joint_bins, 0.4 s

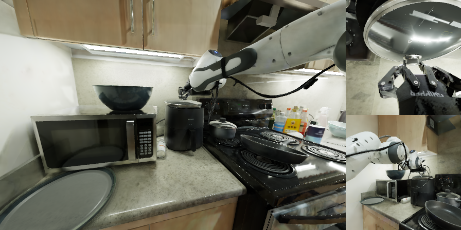R joints -1 46 5 -58 -10 156 7, 944 27 301, 78 0 -62, -1 100 -2, 47. Camera 262 427 337, 88 -42 -21, -42 -91 3

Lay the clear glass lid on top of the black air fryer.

128 128 127 128 127 129 129 210
